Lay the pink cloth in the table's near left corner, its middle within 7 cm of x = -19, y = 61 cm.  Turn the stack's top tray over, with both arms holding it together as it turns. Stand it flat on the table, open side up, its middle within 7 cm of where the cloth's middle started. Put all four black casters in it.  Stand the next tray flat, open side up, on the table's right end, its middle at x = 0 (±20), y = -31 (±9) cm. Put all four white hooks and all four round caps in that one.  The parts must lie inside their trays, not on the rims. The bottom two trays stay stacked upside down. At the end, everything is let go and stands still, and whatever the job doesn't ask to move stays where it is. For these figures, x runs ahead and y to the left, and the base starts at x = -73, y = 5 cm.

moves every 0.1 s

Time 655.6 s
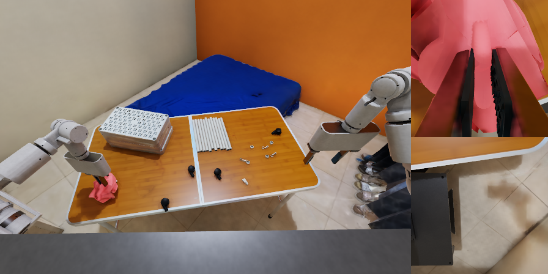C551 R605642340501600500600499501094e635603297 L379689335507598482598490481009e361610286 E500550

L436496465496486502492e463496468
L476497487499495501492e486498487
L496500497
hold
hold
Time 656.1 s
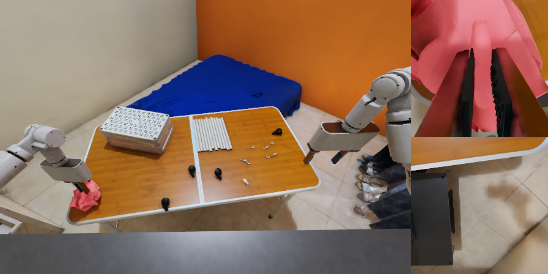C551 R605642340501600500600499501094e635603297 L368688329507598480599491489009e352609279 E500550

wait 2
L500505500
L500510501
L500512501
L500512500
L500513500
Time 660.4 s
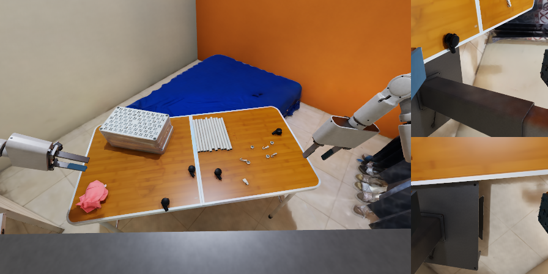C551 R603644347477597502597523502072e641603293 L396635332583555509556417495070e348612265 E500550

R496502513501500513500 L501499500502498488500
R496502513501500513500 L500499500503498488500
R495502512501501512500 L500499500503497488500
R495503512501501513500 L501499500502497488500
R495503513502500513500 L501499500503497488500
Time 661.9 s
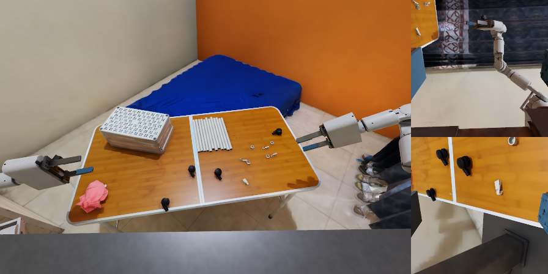C551 R597647362422562507562578505071e640605293 L396634332597500524500400501070e357621260 E500550

R498500506501500512500 L500499500472500493500
R498499504501501507500 L500500500484500496500
R498499503500501507500 L500500500484500496500
R499500503501500510500 L500500500476500494500
R498499504501500510500 L500500500476500495500
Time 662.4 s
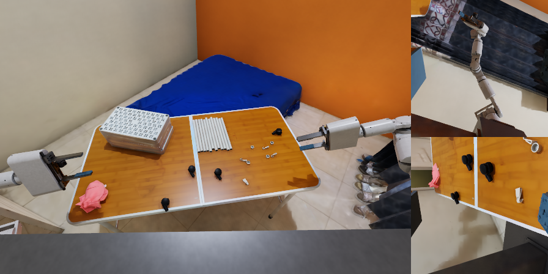C550 R596647364412547508548588506071e638601298 L396634332597499524489410542070e355621259 E500550

R498498504501500509500 L500499500479500495500
R498499504501500510500 L500499501477500494500
R499499504500501510500 L500500501474500494500
R499500504500501510500e502496511 L500503500476500495500e494513493
R499501503501500509500e502505507 L500502499480500495500e495513494
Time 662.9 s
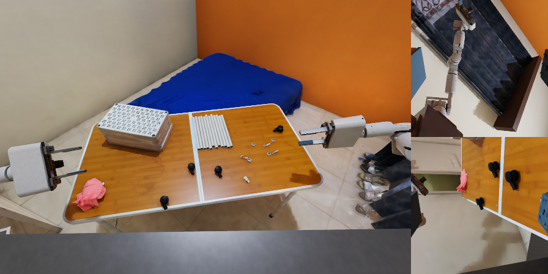C551 R596638363405531510532595507071e640588302 L397625329597500524480440577070e353618253 E500550

R500500503501499508500 L500502499481500495500e496513495
R499501501501501508500 L500502500479500495500e495512496
R500503501500499506500e501514503 L500502500488500498500e496513498
R500501502500498506500 L500501500488500498500
R500502503501498509500 L500503500481500495500
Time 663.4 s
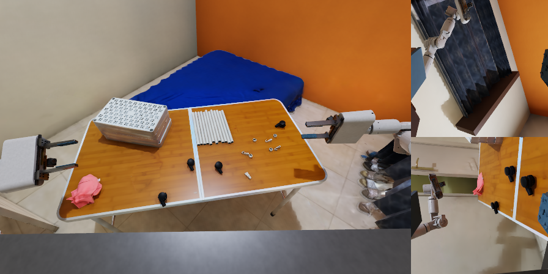C550 R599628365403519512520598508071e643587305 L400616332597500524477469593070e352617254 E500550

R500503502501498507500 L500502500486500496500
R500503502501498507500 L500502500486500497500
R500501503501499509500 L500502500480500496500
R499502503500499510500 L500502500478500495500
R499502502501500509500 L500502500479500495500
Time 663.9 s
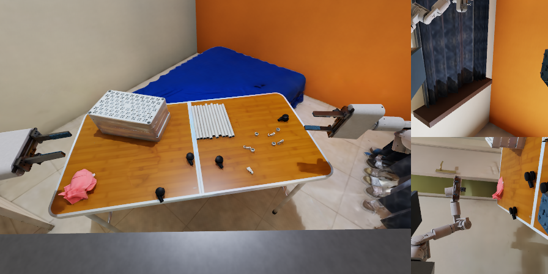C550 R596614367401505512506599510071e641582307 L397601331597500525475506597070e343609249 E500550

R500502502501498506500 L500502500489500497500
R500502502500498503500 L499502500495500499500
R500502501477499504500 L500502500476500494500
R500502500454499506500 L500502500458500490500
R501500500449500506500e498503501 L500501500475500494500
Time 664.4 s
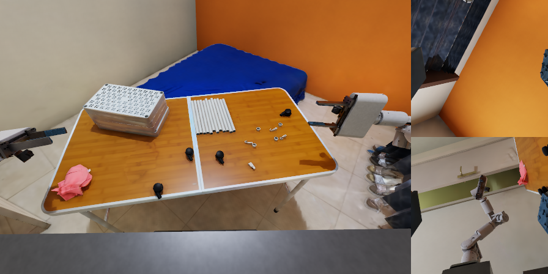C551 R594609365401500510496593464071e641582305 L395597331597500524479548585070e335606248 E500550

R501502500449500505500e496503500 L500502500496500499500e498494498
R501501500450500505500 Le501494500
R500500500450500505500
R500500500449500506500 Le503497501
R501500501449500506500e496503500 Le503497501
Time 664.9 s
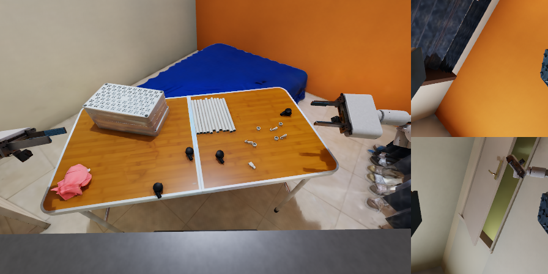C551 R595608366401500511489520403071e641581305 L395596331597499524480550584070e334605248 E500550

R500500500449500505500e494505501
R499501499449499506500
R500500500449500506500
R500501500449499505500
R500500501449499505500
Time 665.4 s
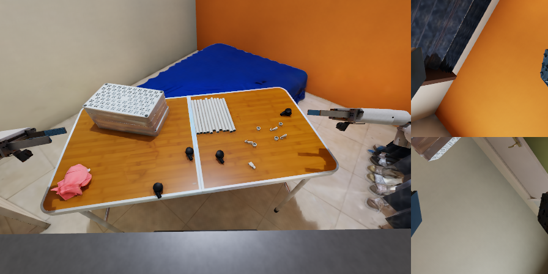C551 R595608365401501511492427432071e640582305 L395596331597499524480550584070e334605248 E500550

R500500500450500506500
R500501500449500506500
R500500500449500505500
R500500500473500503500
R501500501495500501500e494506500
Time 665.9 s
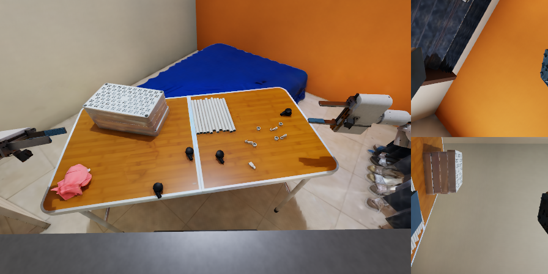C551 R595608365401500511500400499071e641581305 L395596331597499524480550584070e334605248 E500550

Re494506500
R499501499
hold
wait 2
B503504498
B506508496
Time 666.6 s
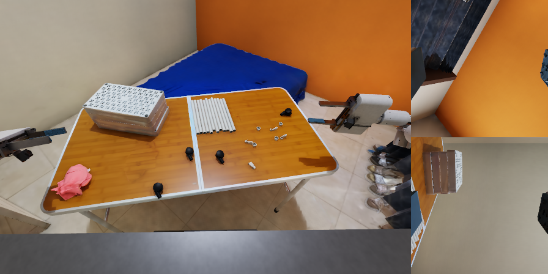C551 R594608365401500511500400499071e640583306 L395596331597499524480550584070e333605248 E500550

B509512495
B511515494
B512516493
B512516493
B512516493
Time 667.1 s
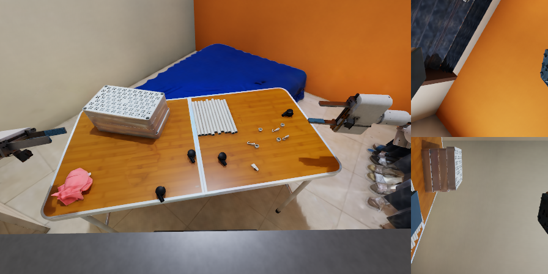C550 R596607366401500511500400499071e641581306 L397595333597499523480550585070e335603250 E500550

B512515492
B511515492
B511515492
B511515493
B512516493
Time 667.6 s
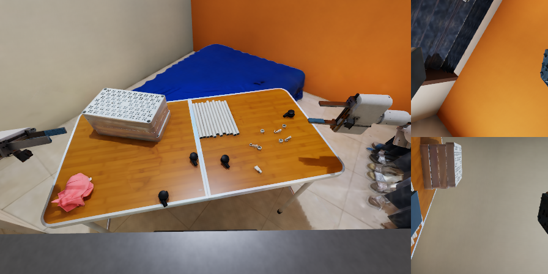C551 R597607368401500510500400499071e643581308 L398595333597499524480550584070e337604250 E500550

B512516493
B512516493
B512516492
B512515493
B512515493
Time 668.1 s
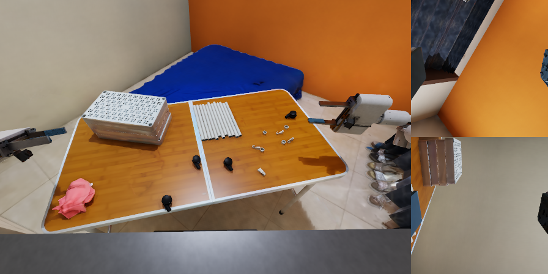C551 R596607365401500512500400499071e640582305 L396595333597499523481550585070e333604250 E500550

B512515492
B511516493
B511516493
B511516492
B512516493
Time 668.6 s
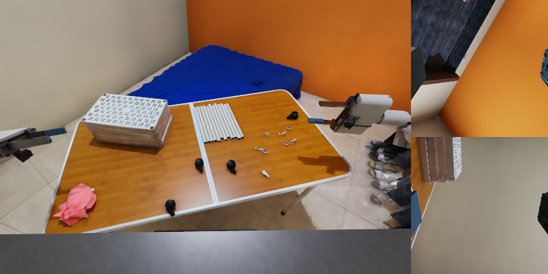C551 R596605366401500510500400499071e641580306 L397593331597499524480550584070e335602248 E500550

B512516493
B512516492
B512515492
B512515492
B512515493
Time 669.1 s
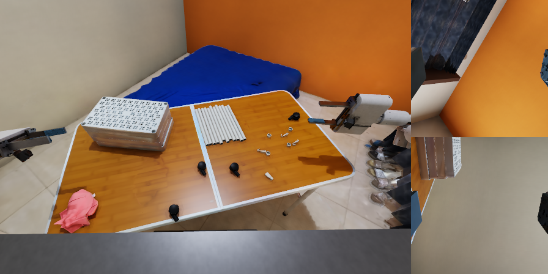C551 R596608366401500511500400499071e641583306 L397596333597499523480550585070e335605250 E500550

B511516493
B511516493
B511516493
B512516492
B512515492
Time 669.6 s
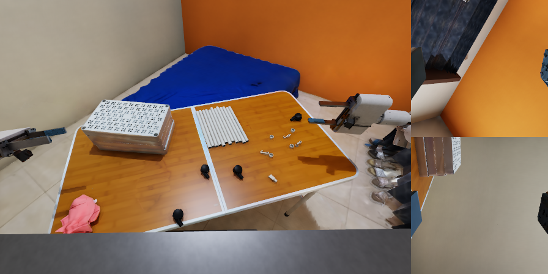C551 R594605369401500510500400499071e640580309 L395593334597499524479550584070e334602250 E500550

B512516492
B512516493
B512516493
B512516493
B512515493
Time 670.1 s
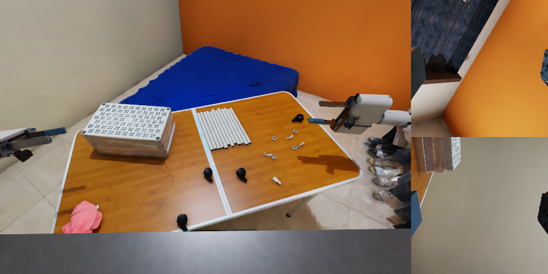C550 R598607367401500510500400499071e643581307 L399594332597499524479550584070e337603248 E500550

B511515493
B511515493
B511516492
B511516492
B512516492
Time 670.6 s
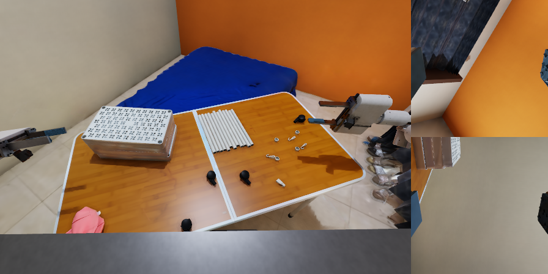C551 R592607362401500511500400499071e638581302 L393595327597499524480550584070e331604244 E500550

B512516493
B512516493
B512516493
B512516493
B511515492
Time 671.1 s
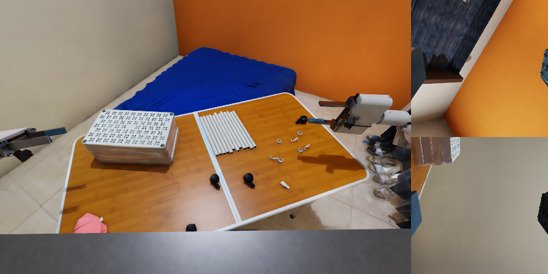C551 R598606368401500511500400499071e643580308 L398593334597499524480550584070e336602251 E500550

B511515492
B511515492
B512516493
B512516493
B512516493
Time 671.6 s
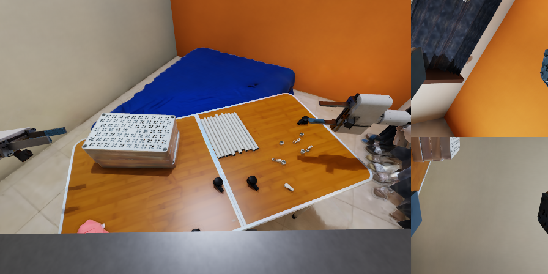C551 R594606364401500511500400499071e639581304 L395594330597499524480550584070e333603246 E500550

B512516493
B511516492
B511516493
B511516493
B512516492
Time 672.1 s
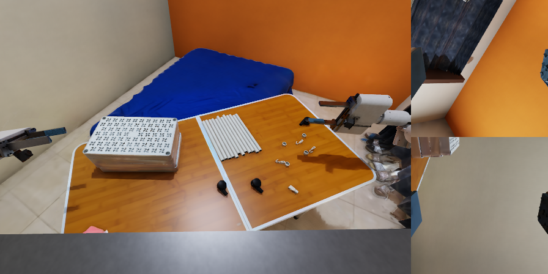C551 R596609365400500510500400499071e642583305 L397596329597499525479550584070e336605245 E500550

B512515492
B512515493
B512515493
B511516493
B511516493
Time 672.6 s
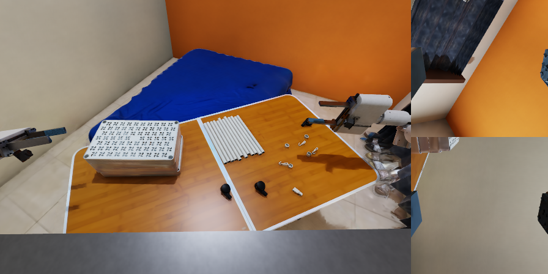C550 R594609369401500511500400499071e640584309 L395597335597499524480550584070e334606251 E500550

B511516493
B509512494
B506508496
B503504498
hold
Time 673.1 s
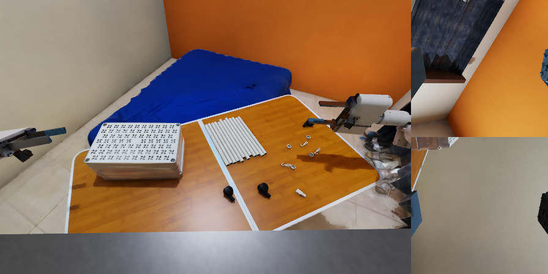C551 R596608365401500511500400499071e641583305 L396596331597499523480550585070e334605248 E500550

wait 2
L499502502497500499500e499499501
L497508507491500496500e499498504
L494515514483499492500e499497508
L492522519476498489500e498496511
L489530523472497488500e498494514
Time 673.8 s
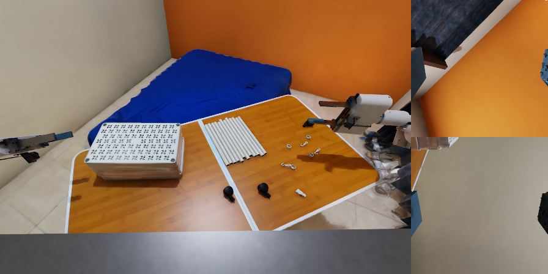C551 R596608365401500511500400499071e641583305 L393604337596494527487575565070e334603252 E500550

L486538524469495488500e498493516
L483543523467494489500e498493515
L481547520468493490500e499493516
L480546516472493492500e499493515
L480541512476493495500e500494513
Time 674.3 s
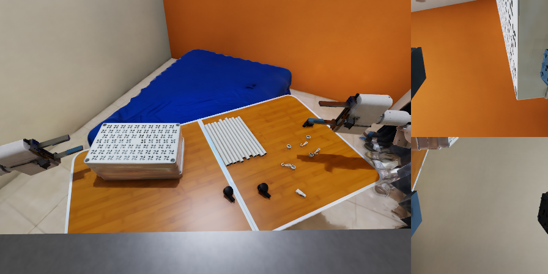C551 R596608365401500511500400499071e641583305 L384628348591496542498599513070e333599260 E500550

L483531508482494497500e499495508
L490519503489496498500e500497505
L496507501496499499500e500499502
hold
hold
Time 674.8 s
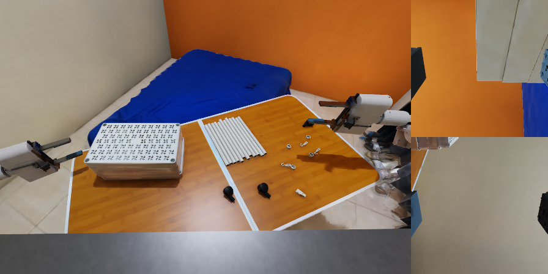C551 R596608365401500511500400499071e641583305 L379634349589500546500600500070e333598262 E500550

hold
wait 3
R499503502e499502500
R499507506500502498500e497503501
R497514510500503495500e495504501
R496520515500504493500e493506501
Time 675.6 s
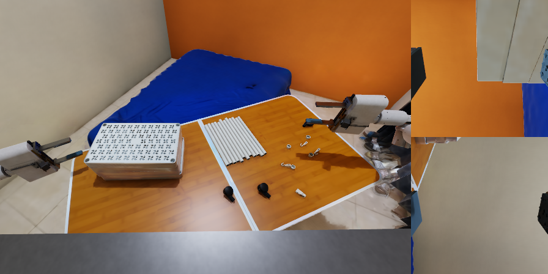C551 R595612368401504514495400499071e639584305 L379634349589500546500600500070e333598262 E500550

R495525520500506492500e491509501
R494528524501507491500e489511500
R492530527502507490500e488512500
R490530529503507489500e487513500
R487528530504507489500e485516498
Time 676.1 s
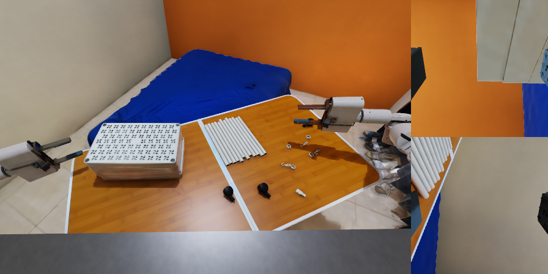C551 R591627382406522527477403498071e632590305 L379634349589500546500600500070e333598262 E500550

R482525530505506490500e485517497
R476521530507505491500e484516497
R469515529508504492500e483518496
R461509525508503494500e483519494
R452504520508501496500e484519493
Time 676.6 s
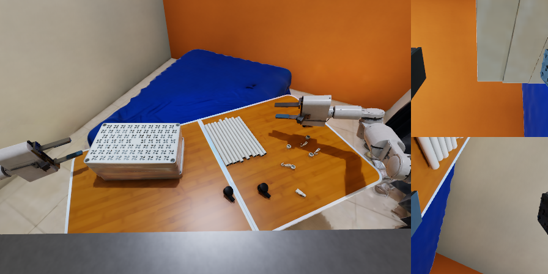C551 R575635397413530538463408488071e624599303 L379634349589500546500600500070e333598262 E500550

R442500513508500499500e484517493
R435495506507499502500e484518491
R429493496506497505500e484516491
R425490488504496507500e486515491
R423489479501496508500e487514491
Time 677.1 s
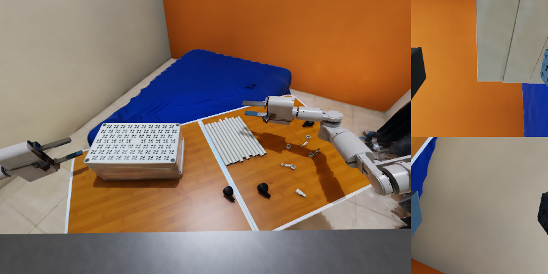C551 R539631397410520538470407477071e616607299 L379634349589500546500600500070e333598262 E500550

R424489471499495509500e488514490
R427491465497494510500e488512491
R431492460495494511500e489511492
R438494457493495510500e491510491
R445497457491495508500e493509492
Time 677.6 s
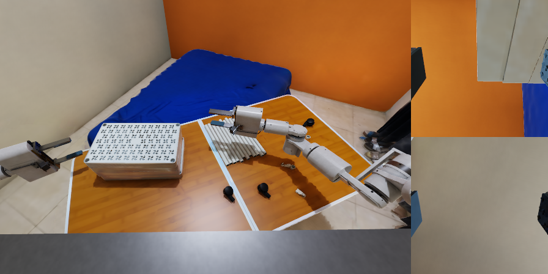C551 R503626377404506528489402483071e610613294 L379634349589500546500600500070e333598262 E500550

R452499458490495507500e493507494
R459500460491495506500e494506495
R467501465492496505500e495505495
R475501471493497504500e496504496
R483502479494498503500e497503497
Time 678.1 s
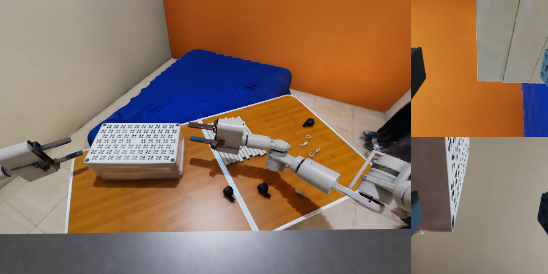C551 R485626358402500520500400498071e608616292 L379634349589500546500600500070e333598262 E500550

R490502488497499501500e498502499
R496501496e499501500
hold
hold
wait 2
R494500500 L505502503
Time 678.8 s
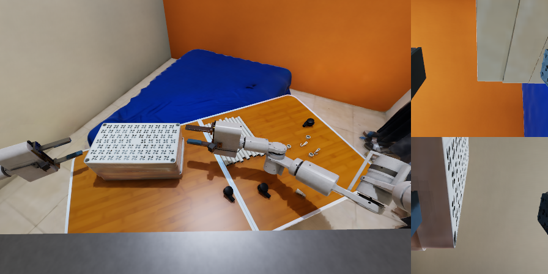C551 R482626356402500519500400500071e607616292 L380634349589500546500600500070e333598262 E500550

R488500500 L510503505
R486501500499499501500 L511503506
R485501500 L510503506500499500500
R487500500 L509502505e502507495
R488499500 L509503504
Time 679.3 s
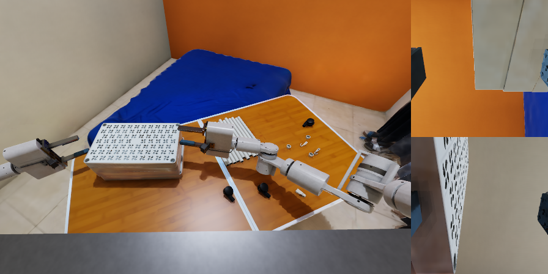C551 R475627356402499518501400501071e600616292 L385635353589500547500600500070e334600262 E500550

R487500500 L510503505
R486500500 L510503505
R490500500 L507502504
R489500500 L507502504
R487500500 L509502504
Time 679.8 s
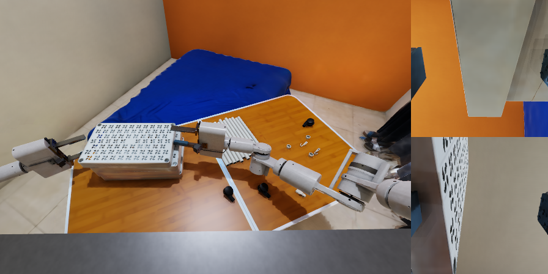C551 R469627356402499518501400501071e595616293 L389637355588500547500600500070e336602263 E500550

R485500500 L510502504
R492500500 L505502503500500500460
R498500499 L501501501500500500460
L500500500500500500460
L500501500500500500460
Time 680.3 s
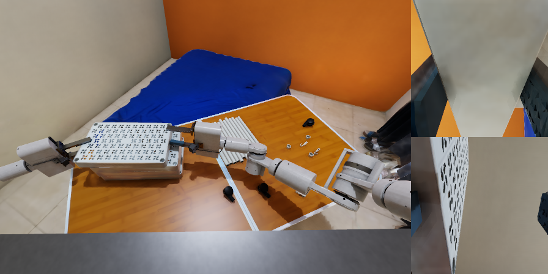C551 R466627356402499518501400501071e592615293 L391637356588500547500600500034e336602263 E500550

L500501500500500500466
L500501500500500500466
L500500500500500500466
L500494500
L500488500
